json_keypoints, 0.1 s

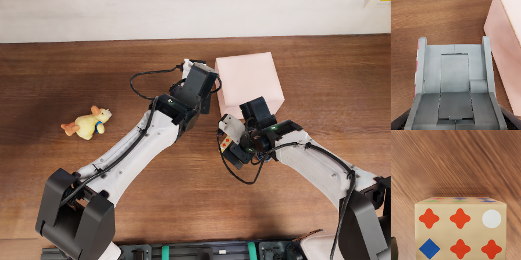R 302 -100 53, 23 29 -93, 78 -62 -1, 88. L 425 21 159, 66 -8 -75, -14 -99 -2, 53. Camera 68 27 788, 37 -1 -93, -4 -100 0
{"right": {"points": [274.6, -134.7, 164.7, 259.4, -65.9, 53.4, 344.1, -133.5, 52.8]}, "left": {"points": [346.1, 31.1, 248.9, 420.2, -14.5, 158.6, 430.7, 57.5, 160.2]}}

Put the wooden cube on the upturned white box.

{"right": {"points": [275.2, -132.4, 156.4, 260.0, -64.7, 44.5, 344.1, -133.2, 44.2]}, "left": {"points": [341.0, 34.0, 267.6, 421.5, 7.9, 181.0, 425.6, 40.1, 181.2]}}
